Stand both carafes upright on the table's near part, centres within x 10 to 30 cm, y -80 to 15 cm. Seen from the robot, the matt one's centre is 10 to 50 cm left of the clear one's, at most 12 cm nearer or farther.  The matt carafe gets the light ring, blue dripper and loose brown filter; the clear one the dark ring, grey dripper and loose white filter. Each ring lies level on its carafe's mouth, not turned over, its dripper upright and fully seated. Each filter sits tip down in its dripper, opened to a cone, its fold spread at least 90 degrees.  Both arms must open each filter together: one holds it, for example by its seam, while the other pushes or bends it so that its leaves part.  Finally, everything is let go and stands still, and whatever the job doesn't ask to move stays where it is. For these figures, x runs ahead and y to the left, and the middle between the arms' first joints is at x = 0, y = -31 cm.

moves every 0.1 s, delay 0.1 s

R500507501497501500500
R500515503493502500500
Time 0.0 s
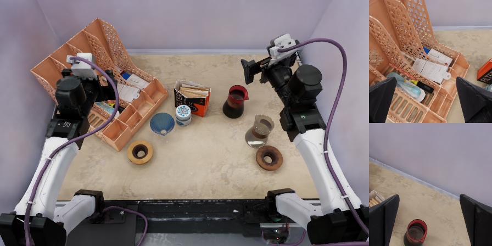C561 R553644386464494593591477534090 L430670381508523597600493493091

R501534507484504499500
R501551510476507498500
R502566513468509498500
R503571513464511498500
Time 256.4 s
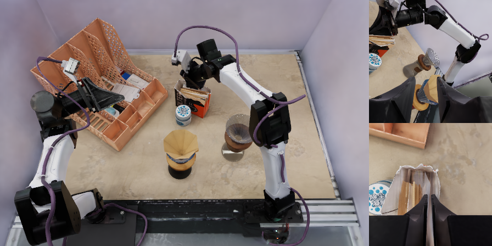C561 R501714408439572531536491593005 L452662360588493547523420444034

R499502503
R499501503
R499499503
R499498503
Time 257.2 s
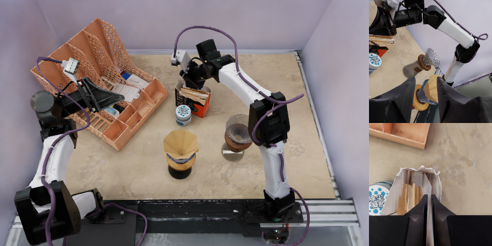C561 R501715409438572531536491593005 L452662360588493547523420444034

R499498500
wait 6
R501499500500501499495
R501500500500501499495
hold
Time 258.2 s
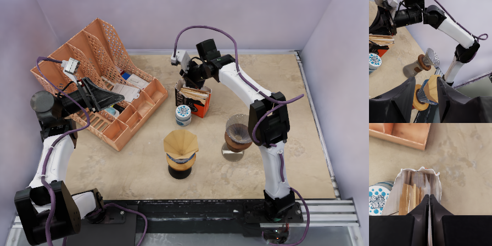C561 R501714409438572531535491593001 L452662360588493547523420444034

hold
R502498500
R502495500
R502488500499501499500
R502483500
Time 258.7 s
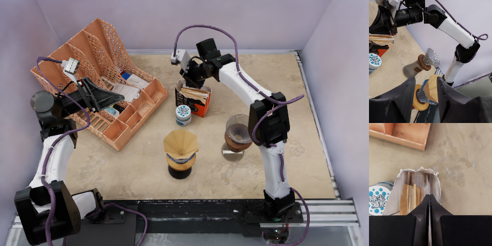C561 R501713409438572531535491593000 L452662360588493547523420444034

R502477500498501500500
R502476498
R503473496497501501500
R504471493497502502500
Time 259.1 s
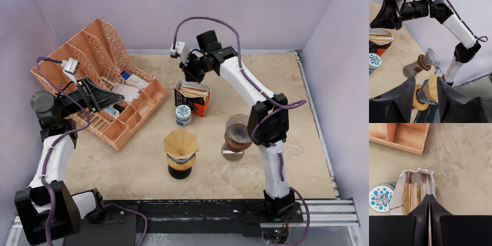C561 R500704410437571532535489593000 L452662360588493547523420444034

R508464491497503504500
R510457490497504507500
R512446489498502512500
R514436488499501517500
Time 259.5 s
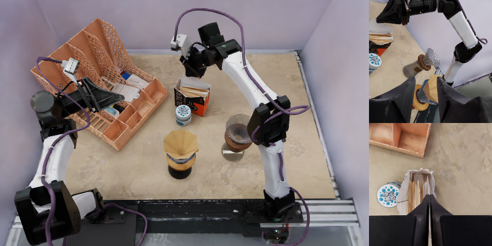C561 R500696410436570532537491593000 L452662360588493547523420444034

R514429483498500521500
R513423479498500525500
R509430468492502528500
R506442459485503531500
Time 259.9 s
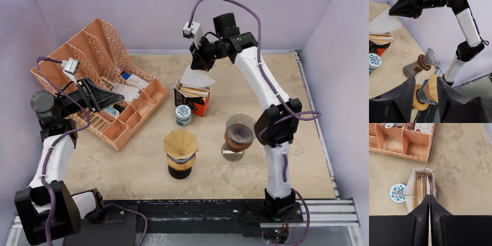C561 R505682408426559531540501592000 L452662360588493547523420444034

R505457453479504531500
R504465454476504532500
R505467457476505532500
R506466457476505532500
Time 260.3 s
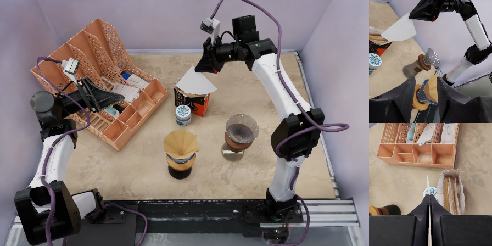C561 R508673395414544526541531586000 L452662360588493547523420444034

R507463457477505532500
R507460456478505533500
R508461455478505533500 L505499500499501498500
R509463454477505532500 L511498500498502497500
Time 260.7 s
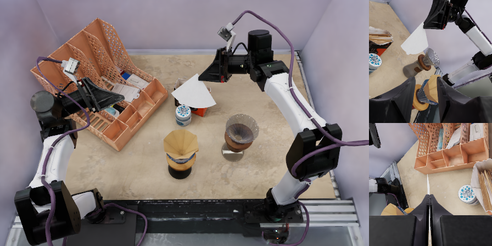C561 R510668381406525524535563569000 L452662360588493547523420444034

R509467457475505530500 L527499498494507492500
R509471459474505528500 L541500497489511488500
R508478468476504522500 L553505496481515483500
R507486475478504517500 L556509496474515481500
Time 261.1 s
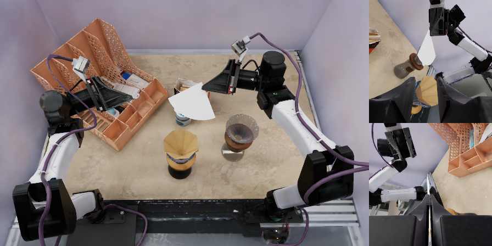C561 R512663368404507526519586547000 L461661358592489538513418445034

R505489486485503511500 L551509500474512484500
R504494493491502506500 L546506504476508487500
R504496498496502504500 L536499507485504492500
R504499499499503502500 L531495509492502495500
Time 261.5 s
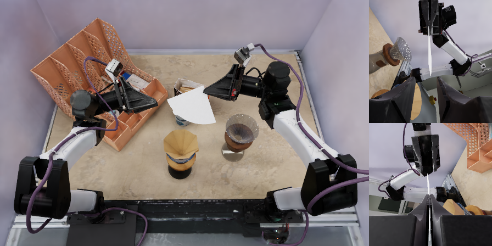C561 R512660363403501526510594533000 L479665356596485526495406466034

R504500499500503502500 L526490512497499497500
R504501499 L524488514499498498500
R503501499 L518493513499497499500
R502500500 L513497512499497499500
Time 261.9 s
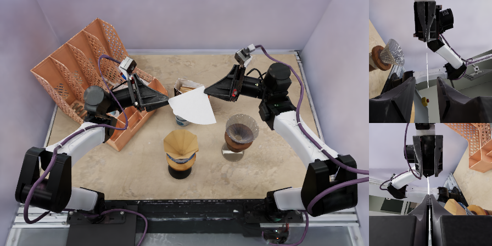C561 R513660363404500527509594532000 L487663358596483524491405469034

L507501510498497500500
L505500508
R501501502 L503499506
R500501502 L503498505
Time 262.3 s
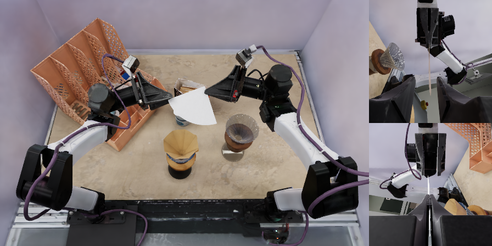C561 R513659362404499527509594533000 L489663359595483526491405471034

L503499503
L503499503
L502499503
L501500502
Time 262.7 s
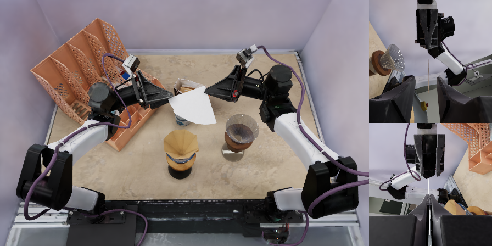C561 R513660363404499528509594533000 L490662360595483527492405471034

hold
hold
hold
L500500499500501500478
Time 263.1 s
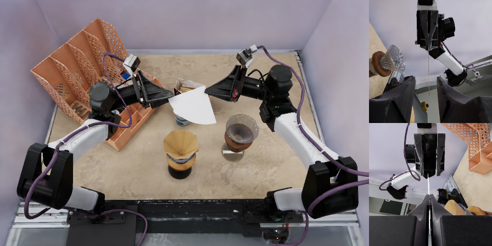C561 R513660363404499528509594533000 L490662361595483527492405471034

L499499498500501500478
L499499497500501500484
L499498496
L499497495
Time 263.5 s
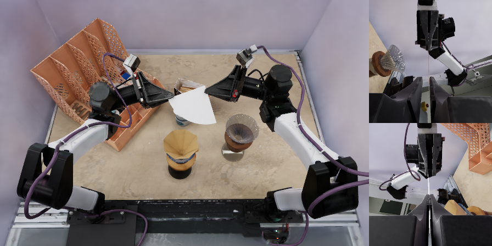C561 R513660363404499528509594533000 L490662361595484527492405471013

L498497494
L498497494
L498496494
L498496494501501500488
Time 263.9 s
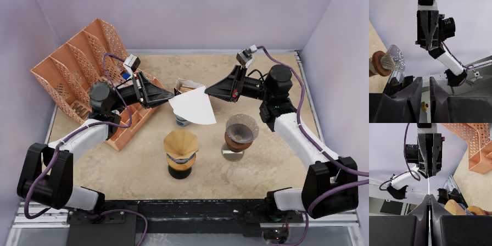C561 R513660363404500528509594532000 L490663361595484527492405471013

L498496494501500500488
L498496494501501500494
L499497495
L499498496
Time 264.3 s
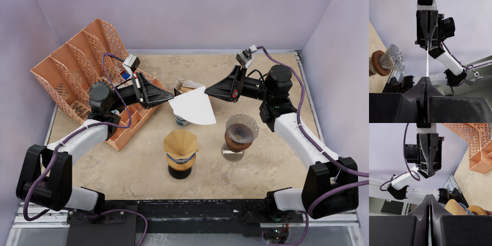C561 R513660362404500528509594532000 L490662360595484527492404471000

L499500497
L499500497
L499500497
L500500498
L500500498
L500500498
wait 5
R501501502
R501501502
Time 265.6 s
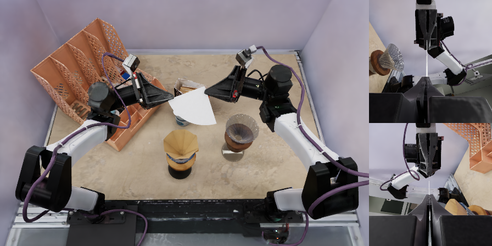C561 R513659362404500528509594532000 L490662359595484526492405471000

R501501502
R501501502
R501501502
R501501502
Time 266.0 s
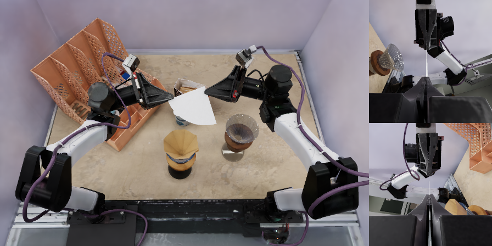C561 R513659362404499527509594532000 L490662359595483526492405470000

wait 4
R500503495499501500540
R499505489499501499540
R498509476499501499540
R496509461499500500540 L500502503
R495502451499500500540 L502503505496497501500
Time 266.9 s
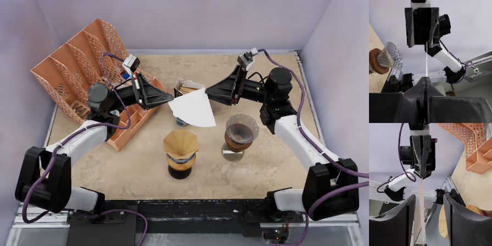C561 R514663361405501531511594531048 L490661358596483524491405470000

R495496449499500500536 L503502505493496503500
R496488459498500500513 L505502506489493505500
R500485469496501499507 L507500507486492507500
R503483483494502499500 L509499509483490509500
